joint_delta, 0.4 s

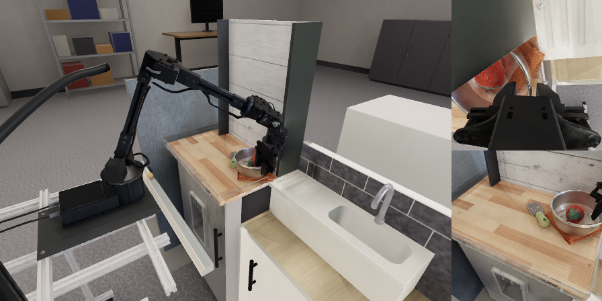R joints -29 25 1 19 68 -27, 335 -144 55, 2 26 -97, -17 -95 -26, 27. Camera -56 -580 434, 46 74 -49, 84 -54 -1

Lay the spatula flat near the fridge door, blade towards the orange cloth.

R544437503474525548506
